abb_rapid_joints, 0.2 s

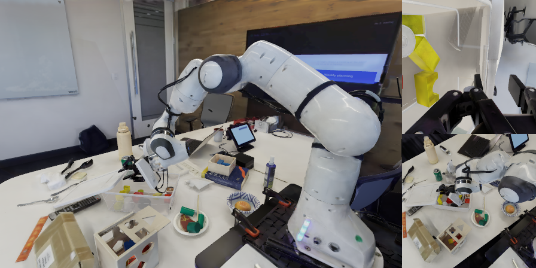R joints 14 59 0 -89 137 144 -69, 742 255 150, 66 60 -45, 32 32 89, 38. Camera -98 560 650, 68 -65 -33, -68 -73 3
MoveAbsJ [14.2,59.0,0.1,-89.3,137.3,143.6,-69.2], vmax, fine, tool0;
g_MoveTo 37.8;

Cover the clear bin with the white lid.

MoveAbsJ [14.5,61.2,0.1,-86.4,136.7,144.7,-67.9], vmax, fine, tool0;
g_MoveTo 38.3;
